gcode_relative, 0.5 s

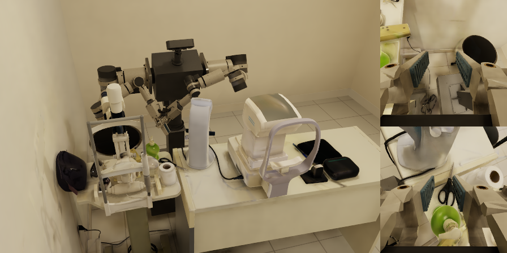R 384 -141 194, 40 38 -83, 87 -45 21, 26. L 207 -162 140, -24 -68 -70, -97 15 18, 41. Camera 1888 -385 1265, -80 20 -56, 24 97 0

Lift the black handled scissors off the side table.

T1 G91 G1 X9.1 Y-3.4 Z-37.1 A-4.5 B6.6 C-2.7 S24.9
T2 G91 G1 X0.0 Y0.0 Z0.0 A0.0 B0.0 C0.0 S41.1
